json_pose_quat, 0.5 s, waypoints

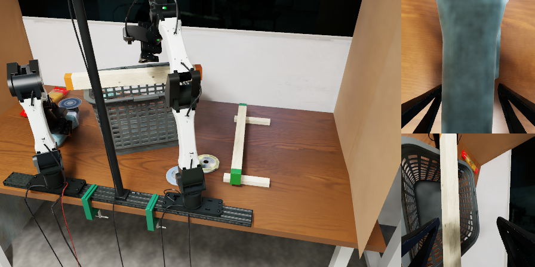R 337 7 429, 41 65 -64, 69 24 68, 95. L 305 402 26, 44 3 -90, 9 -100 1, 85. Camera -777 -413 853, 81 14 -56, 18 -98 1
{"right": {"position": [0.337, 0.007, 0.429], "rotation": [0.019, 0.449, 0.787, 0.423], "gripper": 0.095}, "left": {"position": [0.305, 0.402, 0.026], "rotation": [0.007, -0.973, -0.047, -0.224], "gripper": 0.085}}

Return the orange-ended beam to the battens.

{"right": {"position": [0.342, 0.010, 0.361], "rotation": [-0.034, 0.486, 0.808, 0.330], "gripper": 0.096}, "left": {"position": [0.311, 0.403, 0.034], "rotation": [0.006, -0.969, -0.051, -0.242], "gripper": 0.086}}
